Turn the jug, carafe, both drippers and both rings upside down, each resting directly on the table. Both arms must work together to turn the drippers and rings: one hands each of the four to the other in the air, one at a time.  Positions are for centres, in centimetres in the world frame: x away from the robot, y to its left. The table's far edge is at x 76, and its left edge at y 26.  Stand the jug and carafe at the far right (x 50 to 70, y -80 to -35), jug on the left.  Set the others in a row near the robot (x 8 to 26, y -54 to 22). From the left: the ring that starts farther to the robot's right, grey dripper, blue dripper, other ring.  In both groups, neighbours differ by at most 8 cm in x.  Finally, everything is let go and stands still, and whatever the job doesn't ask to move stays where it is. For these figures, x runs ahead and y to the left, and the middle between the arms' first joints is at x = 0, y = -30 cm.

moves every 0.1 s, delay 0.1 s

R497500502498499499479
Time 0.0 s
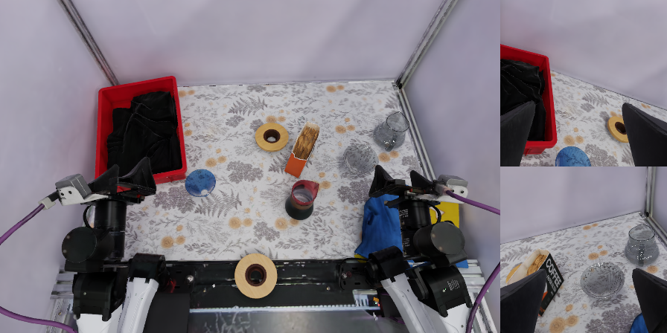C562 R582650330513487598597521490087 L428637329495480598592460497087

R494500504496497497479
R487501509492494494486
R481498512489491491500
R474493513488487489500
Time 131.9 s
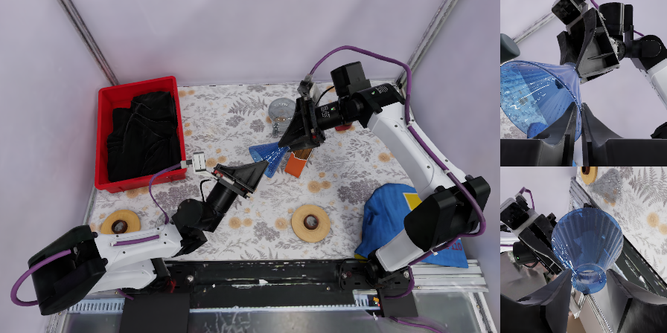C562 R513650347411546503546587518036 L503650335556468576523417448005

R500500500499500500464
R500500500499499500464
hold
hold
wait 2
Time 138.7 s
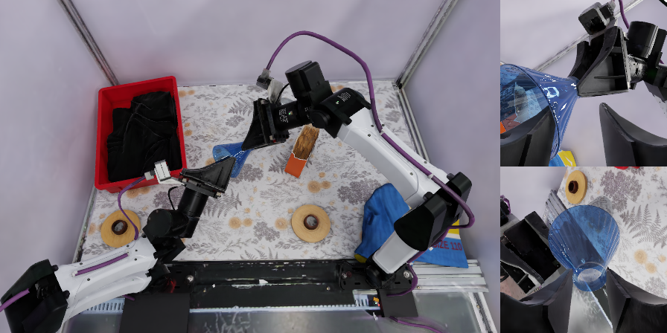C562 R491648346416552512551572546034 L482647336540463584529418451042

R521530545508517485490 L497558504489496515500
R521531545508517485490 L498559504489496515500
R520529544508517486490 L498556505489496515500
R517525539508516487490 L499548505490497514500
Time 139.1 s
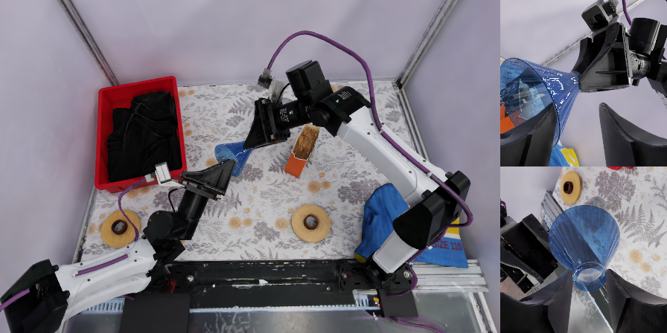C562 R492650347417554513553571546034 L482649336540465585530418452042

R513517531508514489490 L500536504493498511500
R509510523508511491490 L501526502495500508500
R507505517507508494490 L501517501496500505500
R500498505503504499490 L501516502496500505500
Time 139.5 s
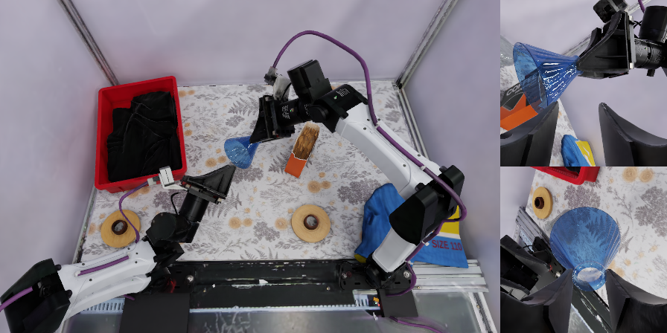C562 R497658358427563527567561542033 L481657336541472587536418456041

R493491493501499503490 L501518504496499505500
R492490488499497505490 L501518504496499505500
R492490487498496505490 L501514503496499504500
R493491486498496504490 L500508502497499503500
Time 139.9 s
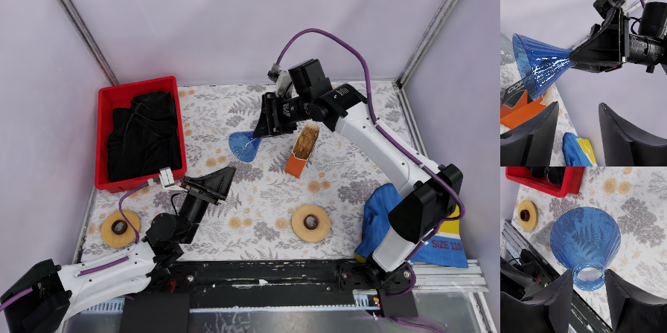C562 R499659362430564533571557541033 L481659336542473587538418457041

R494489487498496504490 L500504502
R496490489498497504490 L499502502
R499491493499498503490 L499498501
R500494496 L499496501
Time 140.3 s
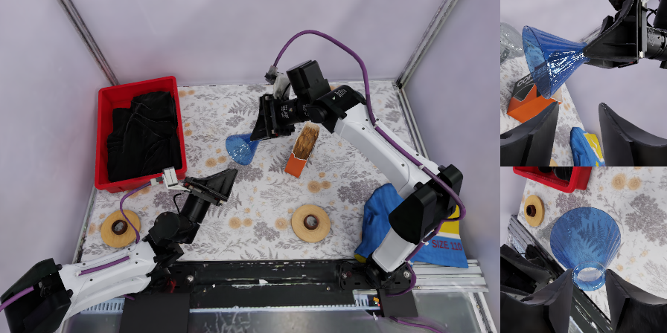C562 R497658360428563530569559542033 L482662336542478588541418459041

R501498499 L499496501
L499496501
R501502501 L499496500
R501503502 L499496501
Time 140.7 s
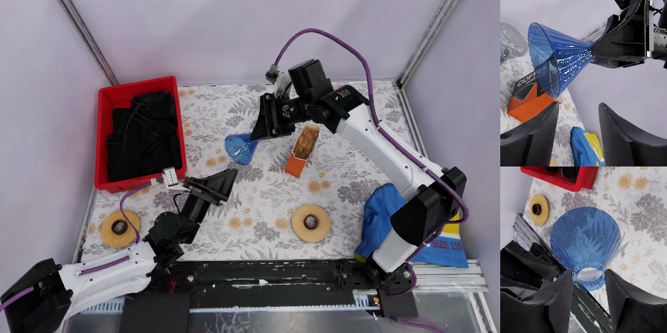C562 R497656358426561529567561543033 L482662336542478588541418460041

R501503501 L499496501
R501502501 L500496500
R501502501 L500496500
R501502501 L500496500
R501502502 L500496500
R501502502 L500496500
R500501502 L500496500
R500501502 L500496500
R500501502 L493494504502498498500
R500501502 L486493509502494498500
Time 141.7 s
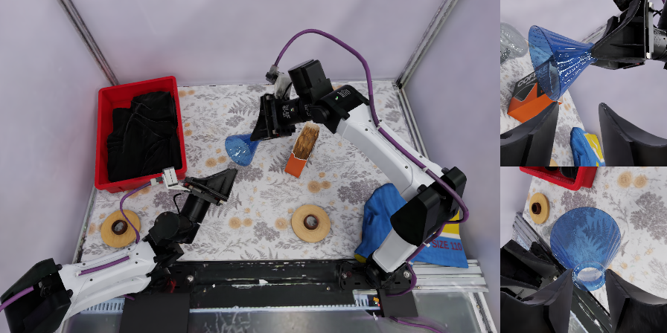C562 R497656358426561528567561542033 L482662336542478588541418460041

R500501502 L474490515503490497500
R500501502 L464489521503485496500
R500501502 L461489522503484496500
R499504499500501498490 L461491522502484496500
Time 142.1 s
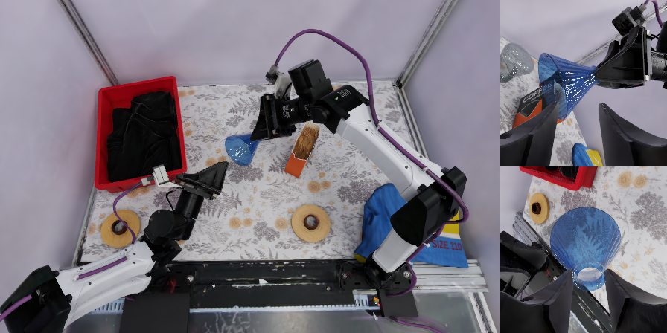C562 R497656358426561528567561542033 L476659340534475591542418461041

R499507496500501496490 L461491523501484495500
R499509494500501495490 L463490522500484495500
R497520484500500490490 L471490519500487494500
R496529474501500485490 L478492517499490495500
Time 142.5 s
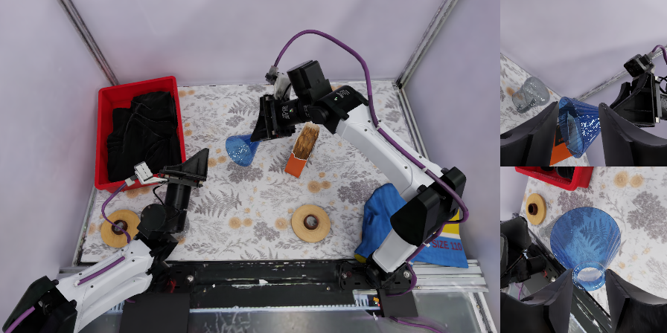C562 R497657358428563530569559542033 L464657347516472595545416468041

R497529476500500486490 L485498512498494497500
R502534472500501483490 L491501508499496498500
R507532473501502482490 L496504504
R508531474502502483490 L499506503
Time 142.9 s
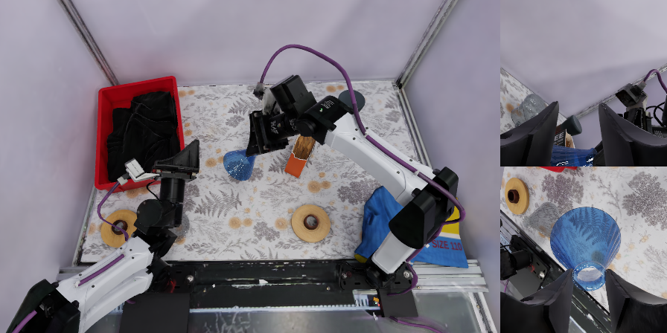C562 R494666351437572528575550543033 L458653350506470595542414470041

R509532469502501482490 L499505502
R511531468502502481490 L498503502
R512527472502503483490 L498503501
R513529471502503482490 L498503501
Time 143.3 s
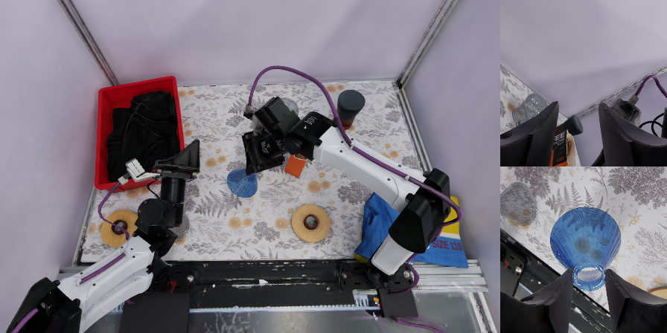C562 R494676342449582528582536545033 L458653351506471595543414471041

R515532470502503481490 L499502500
R516530473502504481490 L500502500
R517531472502503480490 L500502500
R518531474503504480490 L500502500
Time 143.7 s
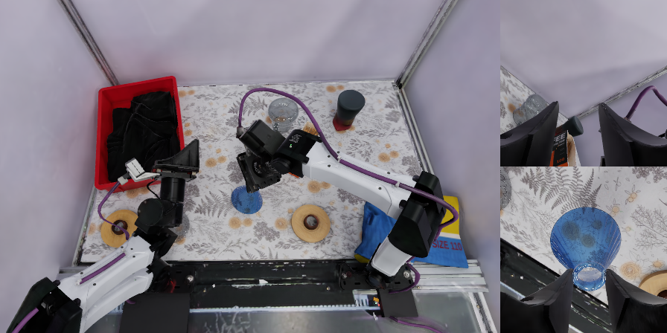C562 R494684333462588528586522546033 L458653351505471595543414471041

R519534476503504480490 L500502500
R519530482502504483490 L500502500
R519529487502504485490 L500502500
R520527491502504486490
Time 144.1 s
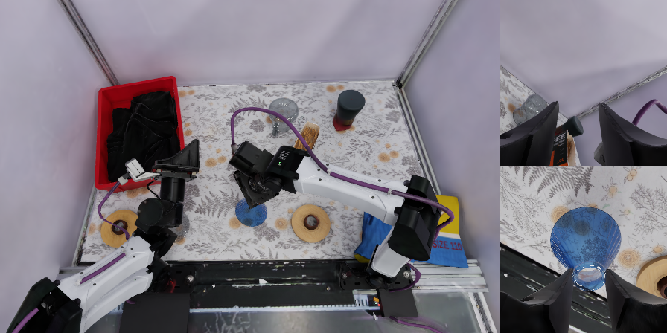C562 R495690326472591530588511547033 L458653351505471595543414471041

R519527491502503486490
R517525490502502487490
R516524491502502488490 L500502500
R517522492502502488490
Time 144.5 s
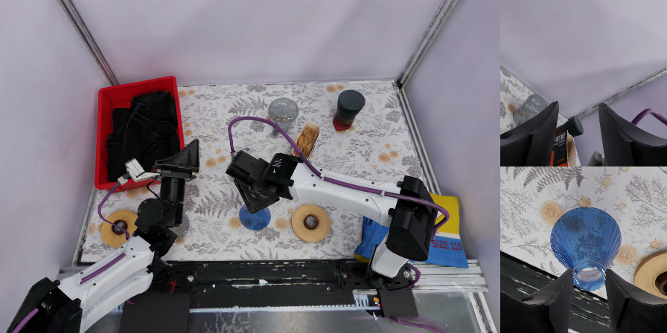C562 R497694325478592532589505546033 L458653351505471595543414471041

R516521493502502489490
R516521494502502490490
R516521494502502490490
R515519496502502491490
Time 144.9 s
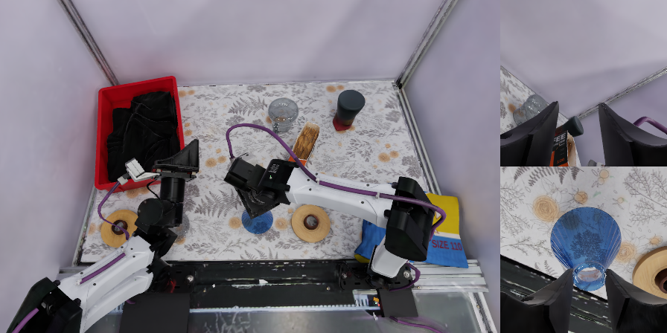C562 R498697322482593533589501546033 L458653351505471596543414471041

R512515498502502493490
R512513499502502493490
R511512499502501494490
R511512499502501494490
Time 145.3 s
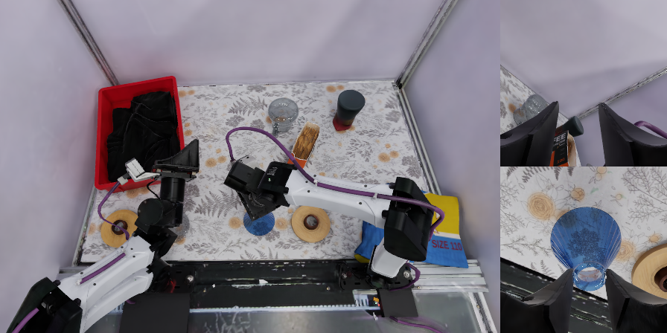C562 R499698322484593533589499546033 L458653351505471596543414472041

R511512499502501494490
R510510499501501494490
R506506500501501496490
R504502500
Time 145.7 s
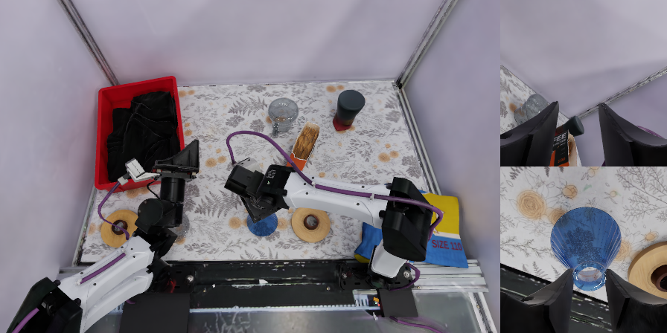C562 R501701322488593534589495545033 L458654351505471596543414472041

R503500500
R503500499
R503500498
R502500498
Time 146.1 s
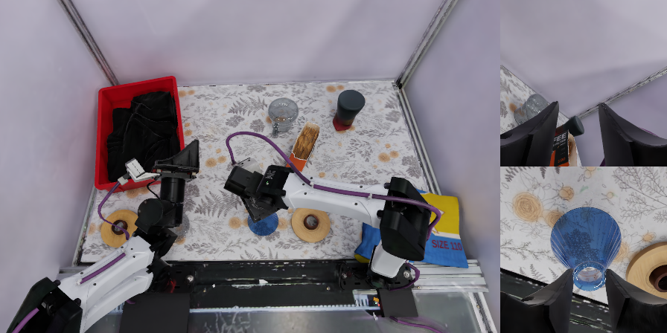C562 R501701322489593535589493545033 L458654351505471596543414472041

R502499499
hold
hold
hold
